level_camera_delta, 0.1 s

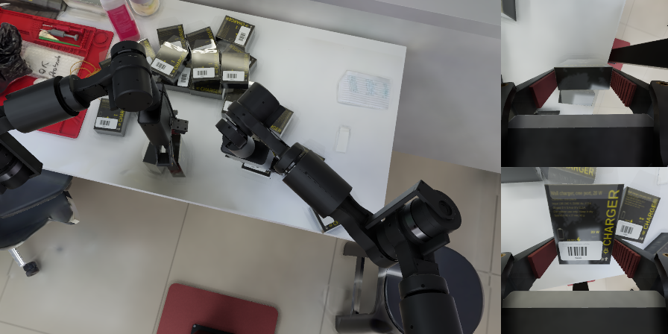R 22 1070 305, 16 98 13, 93 -11 -35, 74. L -183 1023 321, 6 99 -16, -2 -16 -99, 73. Camera 1130, 0 96 27, 100 0 0

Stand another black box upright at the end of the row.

R497491499504488492495 L498509500510515502495
